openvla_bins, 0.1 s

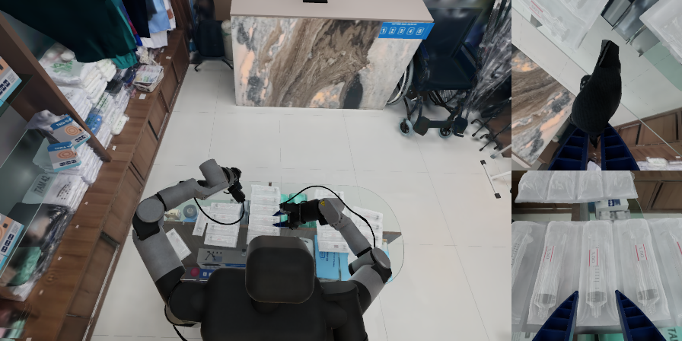R 94 232 1286, -77 30 57, 7 -84 54, 39. L -105 44 1276, 16 8 98, -75 65 7, 10. Camera 1227, 1 -53 -85

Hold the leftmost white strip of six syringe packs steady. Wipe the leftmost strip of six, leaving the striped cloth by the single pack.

130 126 123 128 128 128 99 117 131 126 125 122 120 0
